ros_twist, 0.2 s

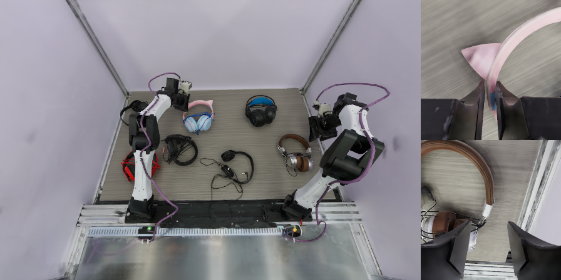R 318 -478 114, 26 3 -97, 8 -100 -1, 50. L 578 170 44, 54 -34 -77, -45 -89 8, 11. Camera -117 14 855, 51 2 -86, -1 -100 -2

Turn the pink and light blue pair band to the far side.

right_twist: {linear: {x: 0.000, y: 0.000, z: 0.000}, angular: {x: 0.00, y: 0.00, z: 0.00}}
right_gripper: {position: 0.049}
left_twist: {linear: {x: 0.002, y: 0.000, z: -0.020}, angular: {x: -0.01, y: 0.00, z: -0.01}}
left_gripper: {position: 0.000}
